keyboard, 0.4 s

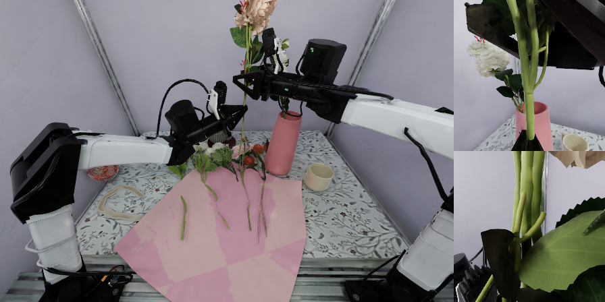R 38 137 476, -91 -6 42, 41 2 91, 57. L 48 232 476, 87 -24 42, 45 7 -89, 2. Camera 579, -1 64 77, 100 1 0

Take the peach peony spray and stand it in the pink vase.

R> x3 L> a1 x2
